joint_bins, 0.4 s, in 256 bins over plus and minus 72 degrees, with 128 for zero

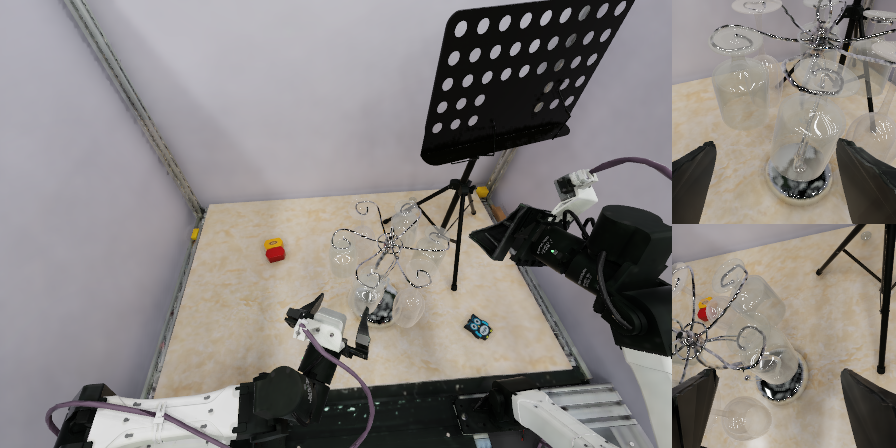R joints 4 51 82 -49 -14 21, 251 -245 402, 91 27 -32, 12 -90 -41, 86. L joints -86 53 35 32 -60 11, 169 53 322, 90 -42 13, -42 -90 4, 86. Camera -60 75 845, 64 -3 -77, -7 -100 -2

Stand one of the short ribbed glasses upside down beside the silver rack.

128 128 128 128 128 128 253 124 140 127 140 125 133 255
